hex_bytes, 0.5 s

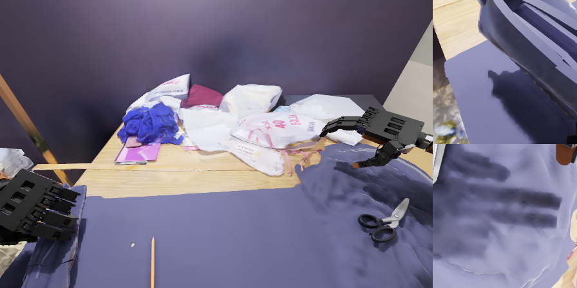R 489 435 531, -11 98 13, 16 15 -98, 131, tips -97 -54 163, -165 -191 134, -142 -215 130, -37 -90 42, -19 -109 35. L -438 520 278, 12 98 13, 96 -15 23, 5, tips -92 81 141, -94 105 129, -58 106 126, -37 90 42, -18 109 35. Base. Camera 600, 0 60 80, 100 0 0

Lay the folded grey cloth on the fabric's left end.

8008008008008008002208008008008008008008008008008008008008008008007DB7CA94E802800801F8B800800800800800800800800800800800800800800800800800800
